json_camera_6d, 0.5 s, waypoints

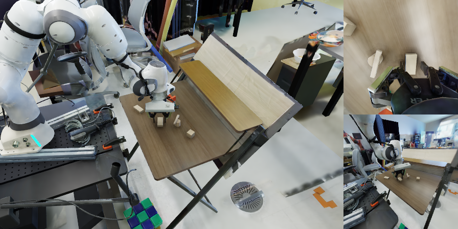R -64 33 1256, 0 74 67, -100 2 -2, 54. Camera 891, 0 -74 -68
{"arm": {"position": [-0.064, 0.033, 1.256], "rotation": [0.026, 0.671, -0.741, -1.000, 0.017, -0.019], "gripper": 0.054}}

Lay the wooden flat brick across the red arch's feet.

{"arm": {"position": [-0.067, 0.020, 1.244], "rotation": [0.039, 0.670, -0.741, -0.999, 0.025, -0.030], "gripper": 0.000}}
